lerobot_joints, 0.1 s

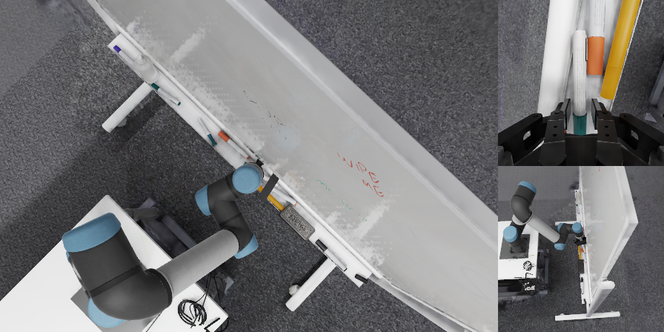R joints -198 -66 116 -148 -86 61, 575 -25 21, 15 3 -99, -97 -19 -15, 27. Camera 510 -68 1471, 5 5 -100, 69 -72 0
{"j1.pos": -197.7, "j2.pos": -65.5, "j3.pos": 116.3, "j4.pos": -148.1, "j5.pos": -85.9, "j6.pos": 61.2, "grip.pos": 31}

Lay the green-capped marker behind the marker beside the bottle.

{"j1.pos": -197.6, "j2.pos": -64.4, "j3.pos": 115.5, "j4.pos": -147.6, "j5.pos": -86.2, "j6.pos": 61.3, "grip.pos": 31}
